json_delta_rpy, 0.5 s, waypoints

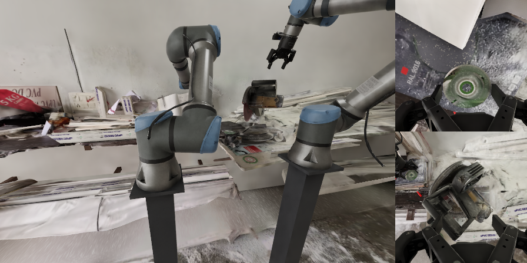R 368 -373 418, 46 -1 -89, -1 -100 0, 87. L 663 -24 75, 0 -1 -100, 47 -88 1, 87. Camera -453 258 312, 94 -18 -29, -19 -98 -1

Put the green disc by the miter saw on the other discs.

{"left": {"position": {"x": -47.1, "y": -24.2, "z": 33.5}, "rotation": {"roll": 0.7, "pitch": -0.1, "yaw": 8.7}}}
